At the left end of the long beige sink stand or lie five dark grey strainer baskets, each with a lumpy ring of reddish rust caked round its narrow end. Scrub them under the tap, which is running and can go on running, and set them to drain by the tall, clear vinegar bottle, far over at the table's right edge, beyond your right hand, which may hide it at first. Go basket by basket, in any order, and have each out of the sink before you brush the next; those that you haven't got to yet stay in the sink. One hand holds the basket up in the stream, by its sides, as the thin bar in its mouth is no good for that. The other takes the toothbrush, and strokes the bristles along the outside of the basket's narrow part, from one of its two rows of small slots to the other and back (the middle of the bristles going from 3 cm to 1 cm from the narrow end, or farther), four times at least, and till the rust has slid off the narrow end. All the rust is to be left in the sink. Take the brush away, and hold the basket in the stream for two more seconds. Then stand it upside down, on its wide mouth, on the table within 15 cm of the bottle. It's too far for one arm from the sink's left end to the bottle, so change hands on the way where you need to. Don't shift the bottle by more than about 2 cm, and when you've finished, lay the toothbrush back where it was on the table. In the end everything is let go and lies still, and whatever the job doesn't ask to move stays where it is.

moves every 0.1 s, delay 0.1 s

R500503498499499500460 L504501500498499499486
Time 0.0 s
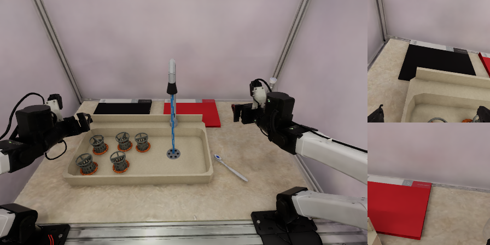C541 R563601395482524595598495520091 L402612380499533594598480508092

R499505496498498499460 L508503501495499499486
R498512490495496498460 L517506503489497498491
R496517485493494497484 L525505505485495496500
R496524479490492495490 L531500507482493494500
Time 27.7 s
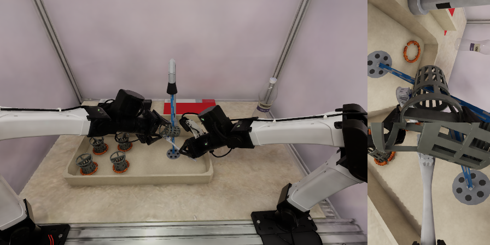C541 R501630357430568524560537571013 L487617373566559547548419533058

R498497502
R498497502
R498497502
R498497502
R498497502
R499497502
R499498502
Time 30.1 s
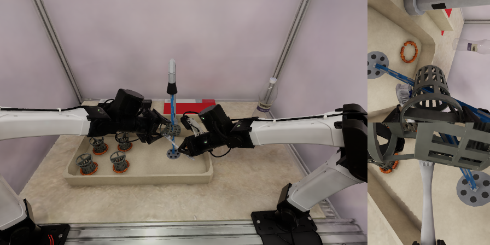C541 R500629357428565524562543566013 L487616373567557547547418533058

R509507489505496497490 L499503500
R520511481504498496490 L499502500
R531514473503499496490
R526513479503500496490
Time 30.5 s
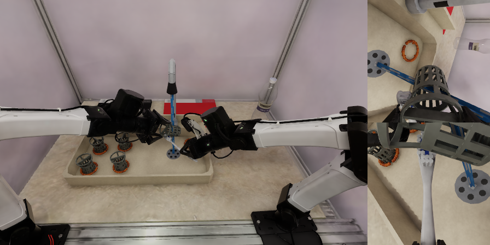C541 R503629355428565524559539571013 L487617372567558546548418533058

R532510490504502494490
R538509499504503491490
R541514499503503489490 L503497501
R549518502502502486490 L505494502502501497490
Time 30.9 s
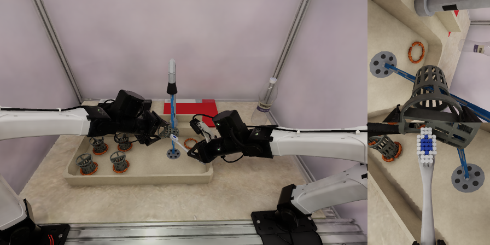C541 R510625353427561530559536572013 L486619372564561546550421535058

R553529498499500482490 L506491503503501495490
R556538495496499478490 L507491504504501495490
R557542492495498478490 L506491504504500495490
R555543489494496479490 L505492503503500496490
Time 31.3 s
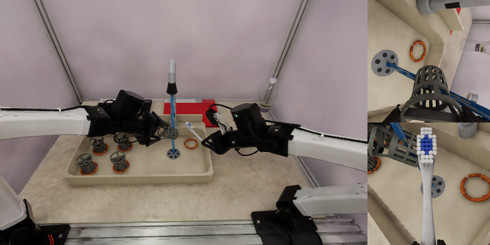C541 R523620360432559543566525570013 L486619372565561546550421535058

R553545488493496480490 L503495502502500498490
R551548486492495480490 L502497501
R548549485491494482490
R545550484491493483490
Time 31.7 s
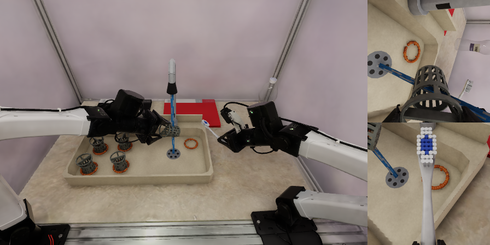C541 R539622365442563551573513567013 L487617373566558547548419533058

R543552483490493484490
R539553482490492486490
R534552482490491488490
R526558480490491490490
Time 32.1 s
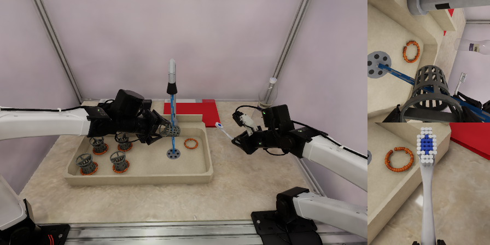C541 R554628369452567556577501564013 L487617373566558547548419533058

R518562479489490493490
R509560478489490495490
R501555480490491498490
R495548482491492500490
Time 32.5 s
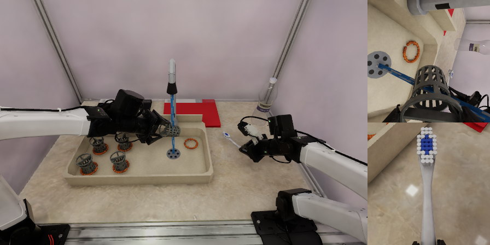C541 R563640369457572555576495565013 L487617373566558547548419533058

R492544482491493501490
R493541482491494502490
R493537481491494502490
R493534480490495502490
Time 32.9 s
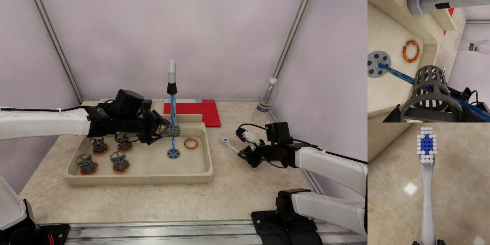C541 R563647369457572555574494566013 L487617373567558547548419533058

R493532480490495502490
R494531479489495502490
R494532477489495502490
R494533476488495502490
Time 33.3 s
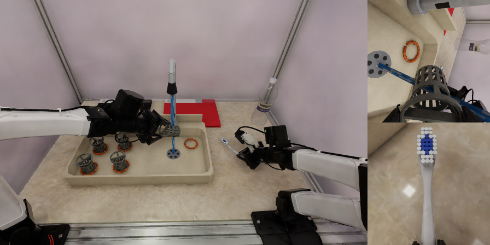C541 R563650370457571556574493567013 L487617373567558547548419533058

R494532475488495502490
R494529476488495501490
R494526476488495501490
R494525475488495501490
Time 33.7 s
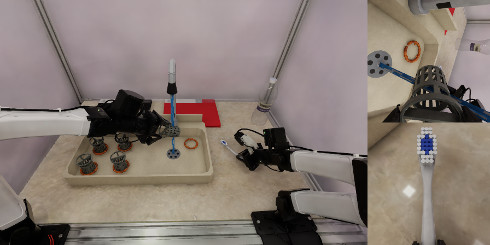C541 R563652371457570556574493567013 L487617372566559547548419533058

R494525474487495501490
R495526473487495501490
R495526473486495501490
R496524475487496501490
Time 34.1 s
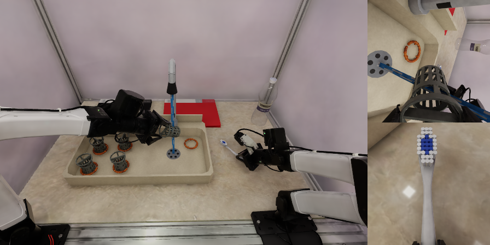C541 R563654370456571555574493567013 L487617372566559547548419533058

R496516481490497501490
R498509487494498501490
R498504493497499501490
R499502496
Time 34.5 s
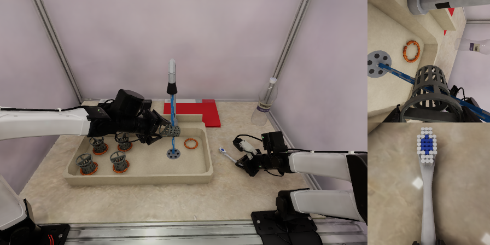C541 R562658365454575547572500569013 L487617372566558547548419533058

hold
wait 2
R500500500500500500517
R500500500500500500517
R500500500500500500515
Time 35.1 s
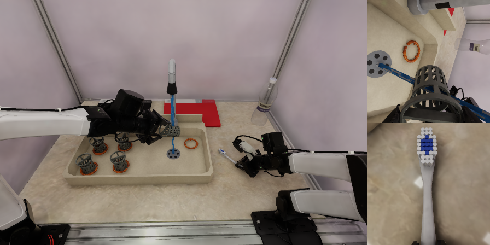C541 R562659364453575547572501570020 L487617372566558547548419533058

hold
hold
hold
R501492501 L500500501501500499490
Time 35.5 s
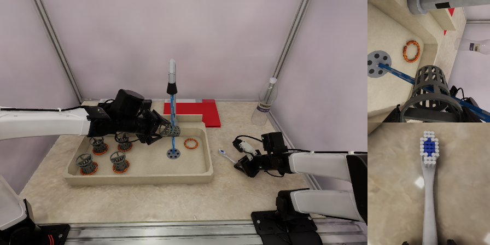C541 R562659364453575546571501570028 L487617372566558547548419533058

R501484501 L501500501501500498490
R499470501499501500500 L503499501502501496490
R498455506499501502500 L505498502503501494490
R497457508 L504499502503501495490
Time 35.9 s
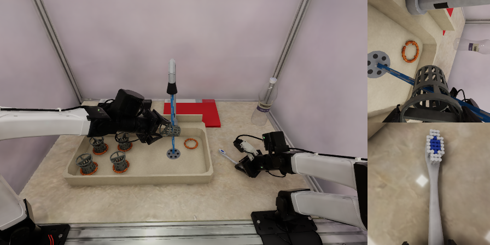C541 R562655363453576546571502570028 L488616373567557547547418532058

R493462506495503507500 L505502501503502493490
R489469502489504512500 L506504500504503491490
R483469503486506518540 L508504501505504489490
R479466508485507522540 L510501502506504487490
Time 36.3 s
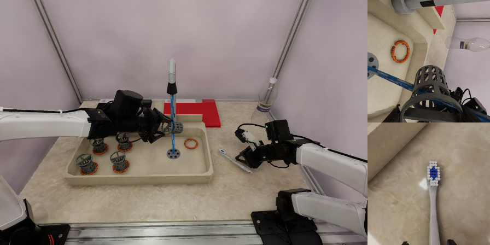C541 R560645365450574544572508569035 L490615373571551548542414528058

R477468509485507524540 L511496504507504486490
R476468510484508525519 L511493504508504484490
R475466511485508526513 L511492504508504484490
R475463512485508527500 L511492503508505484490
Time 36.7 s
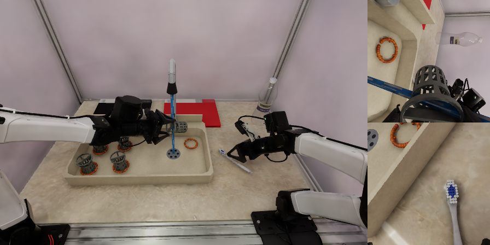C541 R554638366438570537572532561084 L494615374578539548533408521058

R475462513486508527500 L511491502508505484490
R474461514486507527500 L510490502508505483490
R473459516488507527500 L509490502508505483490
R472457517488507527500 L508490503508504483490
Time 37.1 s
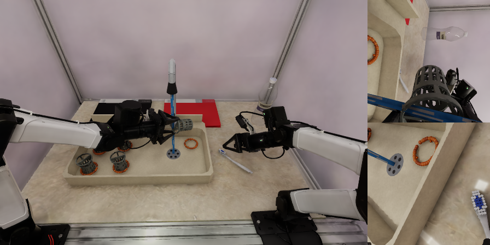C541 R548632367427561531567557547085 L498613375585525547522403513058

R473456518489507527500 L507490503509504483490
R473455519489507527500 L506489503509504483490
R474454519489507528500 L505488502509504483490
R474453519489507528500 L505487502509504483490
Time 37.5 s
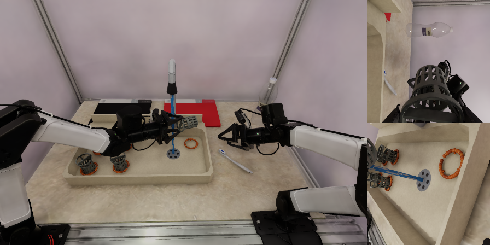C541 R541625370417548529556576532085 L502612376589510544509401506058

R475455517490507527500 L503486501509504484490
R477460515490506525500 L502485501508504485490
R482468512492505521500 L501484501507503487490
R486474511493504518500 L500482502506503489490
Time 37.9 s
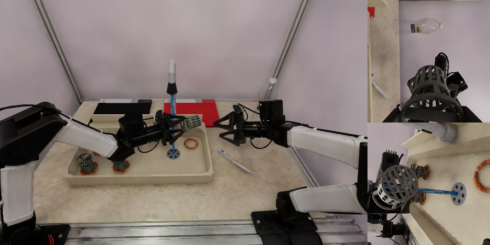C541 R534616373410532531539590519085 L505613376591498542498400500058

R488476510494504515500 L499481502506502490490
R489478509496503513500 L499481503506502491490
R491480508497503511500 L498484503505501492490
R492483508497503510500 L498487503504501493490
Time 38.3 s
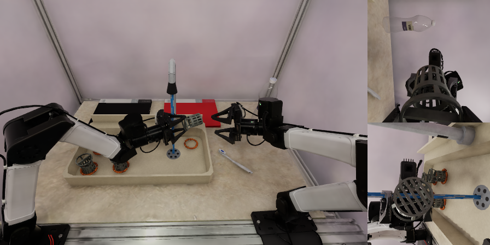C541 R531611374408523532527596511085 L506611376591491539492400497058

R493485508497503509500 L497488503504501494490
R493486508498503509500 L497488503504501494490
R495488508499504507500 L497488503503500494490
R497490508500504505500 L496489503503500495490
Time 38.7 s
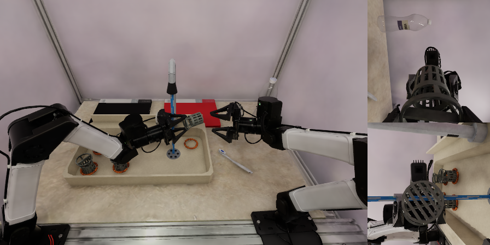C541 R529608375407518531520598505085 L507610376592488538489401495058

R499491508502503504500 L496490503502500496490
R500492508502503503500 L496490503502500497490
R500494507503503502500 L496492503502500497490
R500495507502503501500 L496494504
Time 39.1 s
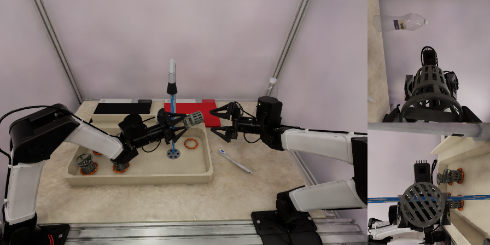C541 R528607375406515531517598504085 L507609376591485538486401494058

R500496506502502501500 L497496503
R500497504 L499499502
R500497503
R500497501
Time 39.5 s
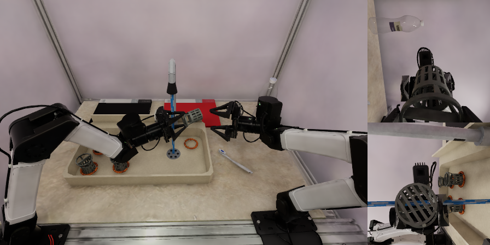C541 R528607376407514533517598505085 L506607377591483538484402493058

R500498500 L500502500
L500503500
L500502500
L500503500
L500502500
L500502500
L500502500
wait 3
R493495505
R485491509
R477492513
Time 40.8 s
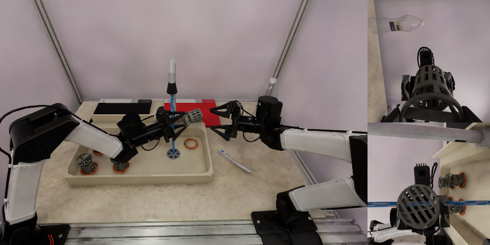C541 R527606377407514533517598505085 L506607377591483538484402493058

R475495515
R483499513
R486498512501503501500
R487495512502503501500
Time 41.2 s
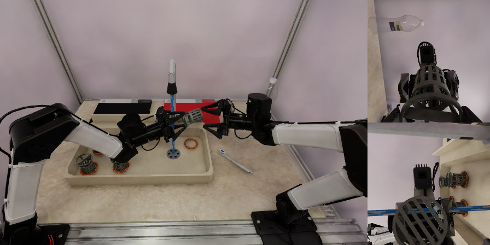C541 R520607379406516531518598504085 L506607377591483538484402493058

R486493511503502502500
R487493510503502501500
R489494509503502502500
R489493509503502501500
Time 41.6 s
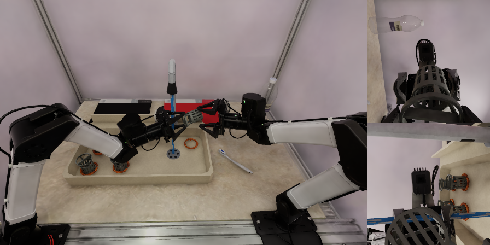C541 R517607380407516532518598503085 L506607377591483538484402493058

R490494509503502502500
R490494508503502501500
R490494507503501502500
R491494506502501502500
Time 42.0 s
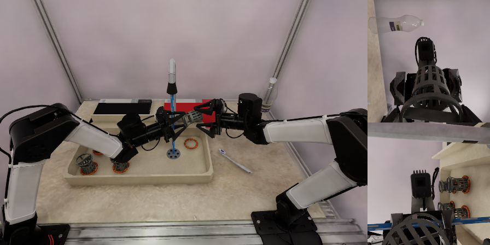C541 R514608381407516533518598504085 L506607377591483538484402493058

R494493506502501502500
R497493506502501501500
R498492506503501501500
R498492505503501501500
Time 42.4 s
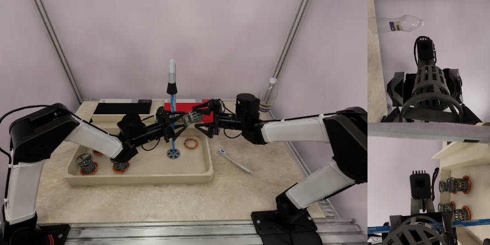C541 R512608381407516533518598504085 L506607377591483538484402493058

R498494505
R498495504
R499497503
R499498501
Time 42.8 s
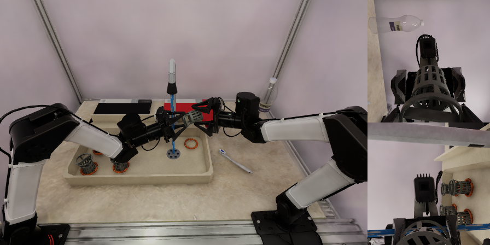C541 R512607382407514534517598505085 L506607377591483538484402493058

hold
hold
R500500500500500500460
R500500500500500500460
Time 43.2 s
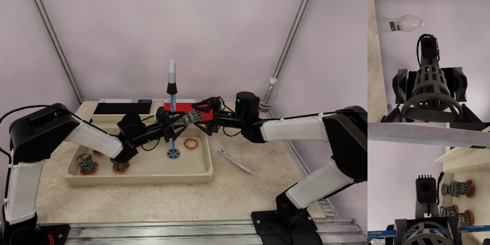C541 R512606383407514534517598506078 L506608377591483538484401493058

R500500500500500500460
R500500500500500500460
R500500500500500500460
R500500500500500500460
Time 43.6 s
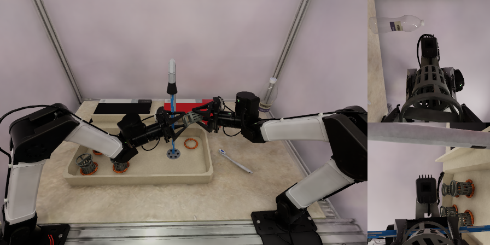C541 R512606383407514534517598506045 L506608377591483538484401493058

R500500500500500500460
hold
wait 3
L500500499500500500520
L500500499500500500520
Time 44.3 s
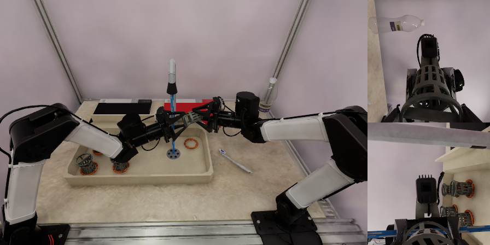C541 R512606383407514534517598506045 L506608377591483538484401493058

L500500499500500500519
hold
hold
hold
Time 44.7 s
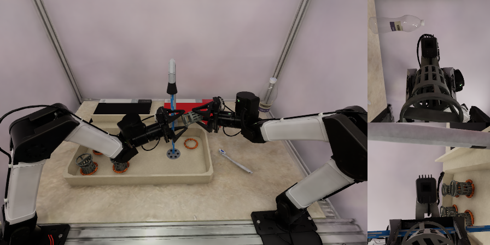C541 R512606383407514534517598506045 L506608377591483538485401493077

hold
R506500500500501499490 L494501497
R511500501500501498490 L487502494
R522502509499504493490 L475504490498500503500
R531502516498507489490 L465499488498499505500
R538499526499510485490 L463493490496498510500
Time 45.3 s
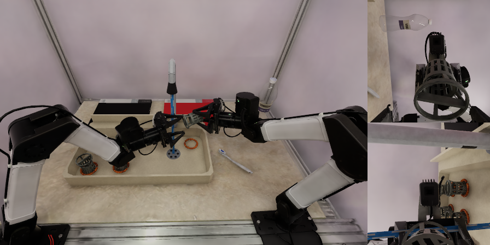C541 R514608384408518535520598503045 L502614375592489539489401498077

R538502528498511481490 L466484493496498512500
R528510519497508483490 L478482496498499510500
R529519519494509480490 L479494495496500514500
R531525521493510479490 L479509495493500518500
